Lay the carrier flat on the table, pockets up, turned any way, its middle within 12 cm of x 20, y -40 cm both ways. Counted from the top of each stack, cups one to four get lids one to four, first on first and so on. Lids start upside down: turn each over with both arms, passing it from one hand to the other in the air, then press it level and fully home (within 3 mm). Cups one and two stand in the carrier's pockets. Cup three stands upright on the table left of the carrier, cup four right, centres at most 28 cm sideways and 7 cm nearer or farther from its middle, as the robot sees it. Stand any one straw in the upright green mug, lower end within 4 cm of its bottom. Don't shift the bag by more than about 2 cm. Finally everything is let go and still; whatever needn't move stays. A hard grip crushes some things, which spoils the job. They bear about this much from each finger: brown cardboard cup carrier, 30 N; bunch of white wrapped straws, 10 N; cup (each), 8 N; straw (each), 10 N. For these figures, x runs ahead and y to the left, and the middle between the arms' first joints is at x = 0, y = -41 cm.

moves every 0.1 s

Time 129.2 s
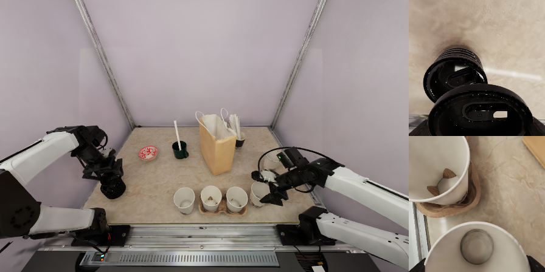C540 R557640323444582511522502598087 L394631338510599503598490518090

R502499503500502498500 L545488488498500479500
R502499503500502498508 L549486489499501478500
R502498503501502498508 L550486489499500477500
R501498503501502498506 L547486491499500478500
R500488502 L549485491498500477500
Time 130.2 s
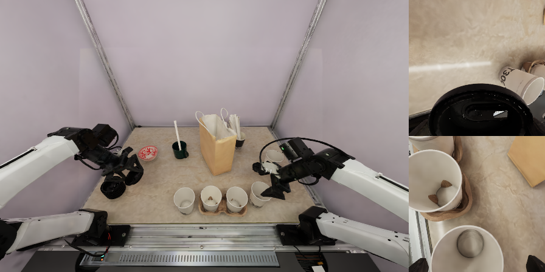C540 R557627326445582515524498597094 L424621333551586505585449511090

R490469499497497506500 L549490492497500476500
R481480501496495512500 L551488493498500475500
R477489501496494515500 L547489495498500477500
R469486507498494519500 L547487496498500477500
R463481513501493523500 L548486497498500476500
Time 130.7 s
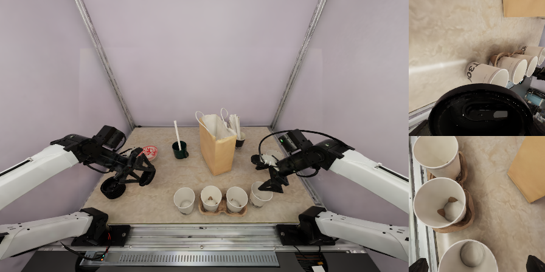C540 R551621328437577511521504598094 L440617330569572505572431508090

R464481514502494523500 L545488497498501478500
R461480513502493525500 L547486497498501477500
R460480511502492526500 L549483499499501476500
R463483507502492524500 L546484499500501477500
R462483504501492524500 L547482499500501476500
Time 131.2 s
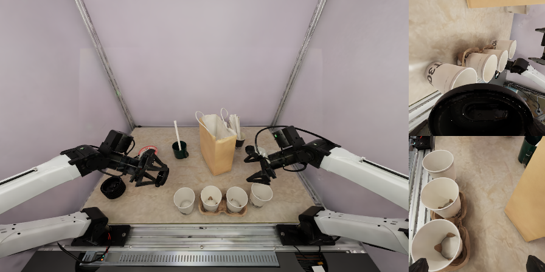C540 R539615334420559509515505599094 L456614327583555503555417507090

R462482502502492525500 L547480500501501475500
R464481500502493524500 L544480500501502477500
R463480496502494525500 L545479500502502476500
R461476493503495526500 L547478501503501476500
R463477491503496524500 L543482500503501478500
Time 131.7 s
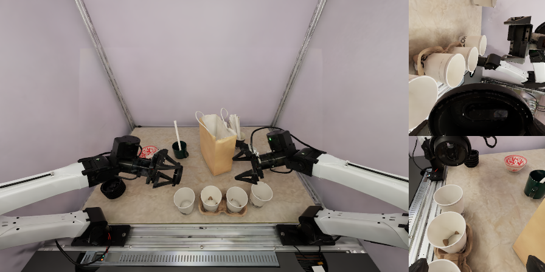C540 R526611333408539505508507599094 L472609325594534500534406506090

R463473488504497525500 L544480501503500478500
R465472488505498525500 L541477503504499477500
R468474488505499523500 L539478502504499478500
R478479495504501518500 L526483502504499482500
R483479498504503516500 L521483502504499484500
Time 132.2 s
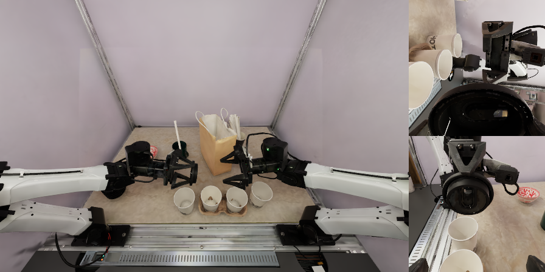C540 R513605327401517500501507600094 L486605324599516499516401504090

R487482498504503515500 L517484501504499485500
R487486495504502513500 L518488499503500487500
R489490495503502511500 L516491498502500489500
R492490497503502510500 L512492499502500490500
R494492498503503509500 L510491499503500490500
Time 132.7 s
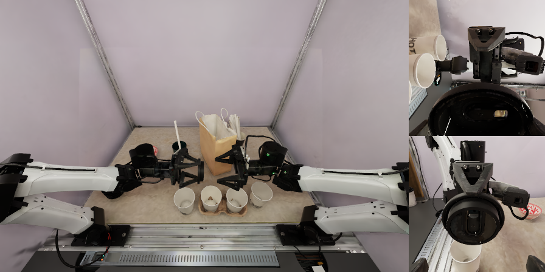C540 R508601324400505500500505600094 L493602324600505499505400503090

R495493498503502508500 L509491500503500491500
R495495497503502508500 L509492499503500491500
R496495497503502507500 L509492498503500492500
R498497498503502506500 L507492499503500493500
R500498500502502505500 L504493499502500494500
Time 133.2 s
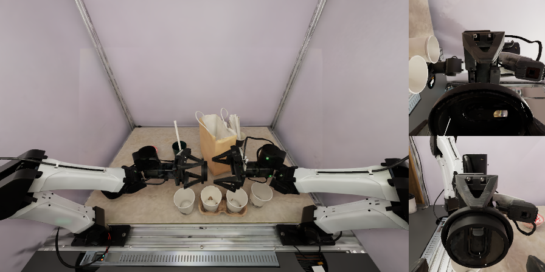C540 R505599323400499500500504600094 L496602324600500499500400503090

R502499501502502504500 L502492500502500495500
R503501501501502502500 L501493500502500495500
R503502501502502502500 L501495500502500496500
R503502500 L501495500502500496500
R503501500 L501497499502500497500
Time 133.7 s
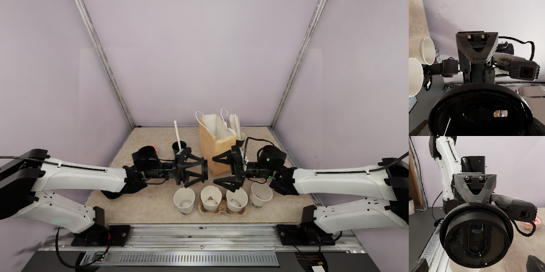C540 R505599323400498501501504600094 L496600324600497499497400501090

R502499500 L500498499
R501498500
L499502500
L499504500
L499505500
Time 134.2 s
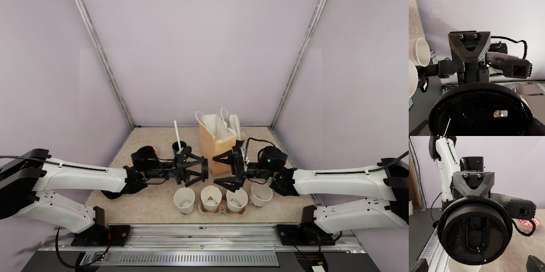C540 R506599323400496502502503600094 L496599324600494499494400500090

L499505500
L499505500
L499505500
L500504500
L500502500
hold
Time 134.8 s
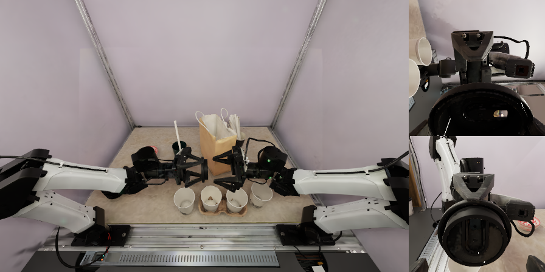C540 R506599323400496502502502600094 L496600324600495499495400500090

hold
R495500500
R491500500
R488499500
R487499502
R487495505
R486491506
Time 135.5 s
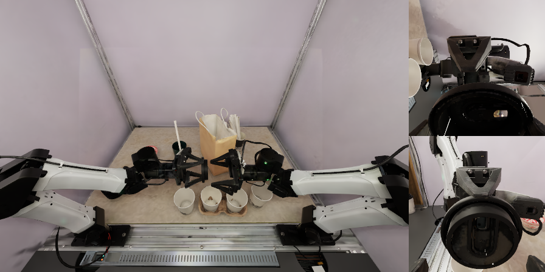C540 R503601321400499501501504600094 L496600324600496499496400501090

R486489506
R486490505
R489490505
R491489505
R494488506501501503500
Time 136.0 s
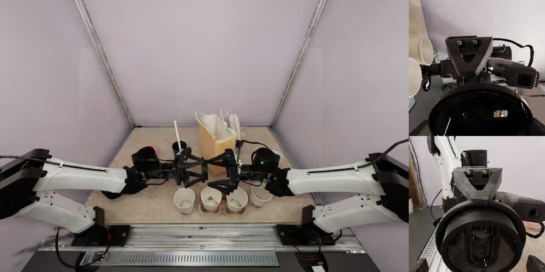C540 R501601322400499501501504600094 L496600324600496499496400501090

R494489505501501503500
R494489505
R494489505
R495491504
R498494502
